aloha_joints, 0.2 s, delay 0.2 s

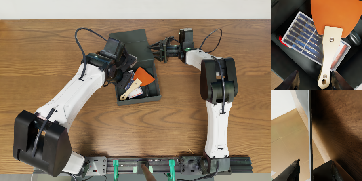R joints 6 146 99 3 -65 70, 536 -43 44, 20 93 -30, -45 -18 -88, 37. L joints -23 98 75 -48 11 11, 342 82 126, 21 -28 -94, -58 -81 11, 33. Camera 64 34 789, 33 0 -94, 0 -100 0
[-0.395, 1.716, 1.301, -0.835, 0.192, 0.195, 0.36, 0.110, 2.550, 1.725, 0.055, -1.137, 1.220, 0.40]

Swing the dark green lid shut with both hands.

[-0.158, 1.846, 1.407, -0.868, 0.499, 0.135, 0.45, 0.110, 2.550, 1.725, 0.055, -1.137, 1.220, 0.39]
